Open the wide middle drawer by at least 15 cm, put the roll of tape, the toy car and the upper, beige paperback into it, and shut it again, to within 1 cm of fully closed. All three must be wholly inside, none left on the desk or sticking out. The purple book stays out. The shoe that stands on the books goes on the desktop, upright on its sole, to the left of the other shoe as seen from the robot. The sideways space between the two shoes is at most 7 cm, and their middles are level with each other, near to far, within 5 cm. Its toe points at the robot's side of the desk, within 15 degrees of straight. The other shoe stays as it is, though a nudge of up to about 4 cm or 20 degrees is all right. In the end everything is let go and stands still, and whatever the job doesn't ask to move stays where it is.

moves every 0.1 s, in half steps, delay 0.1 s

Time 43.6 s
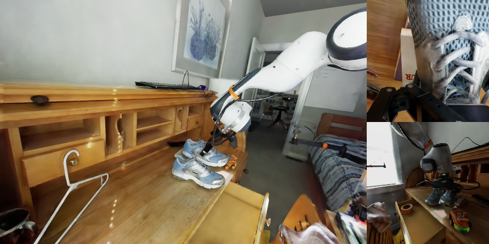C514 R537590440453587517466500406080e609464351

R501498496498500499460
R501498496498500499460
R501498496
R501498496
R501498496
R501498496
R501452496
R501408496
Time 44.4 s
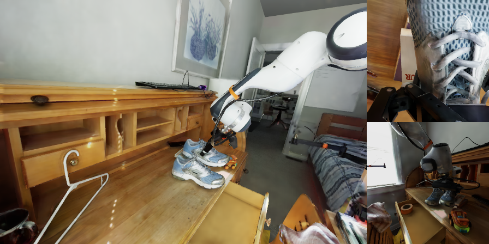C514 R537590440453587517466500406080e610463350

R492372487
R482348473
R467380447502506501490
R458422424502508501490
R453462414503508499490
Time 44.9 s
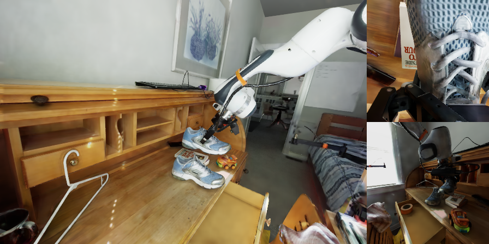C514 R534570437452586516465499406080e613455342

R453488414503510497490
R451496422505510498490
R449494426507512498490
R446490429506512500490
R444486428506512500490
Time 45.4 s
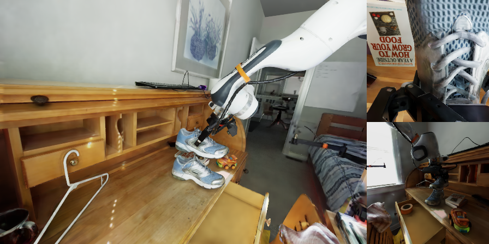C514 R525569420454587517461497408080e611450333

R442484428506510500490
R442484428508510501490
R442484428508510503490
R444484430508512503490
R444484430508512503490
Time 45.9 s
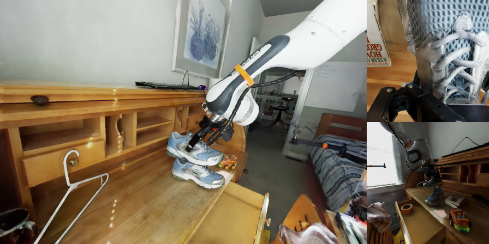C514 R515569404456588519456498410080e608448326

R443484432508512503490
R441484431508510503490
R445506439507508504490
R448526447507508504490
R455542459507508504490
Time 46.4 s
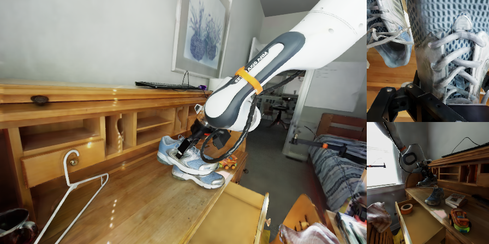C514 R506570388458588521451498413080e604448320

R463564483508506503490
R470582500509504503490
R474592514509502503490
R475594519507502504490
R472584520506502506490
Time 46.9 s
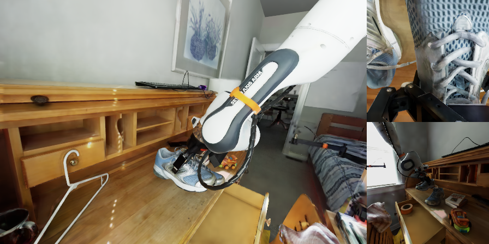C514 R505583382459588523449499414080e598453320

R467568523506500506490
R464552524506498506490
R463534521506498506490
R463524521508496507490
R466520520508496507490
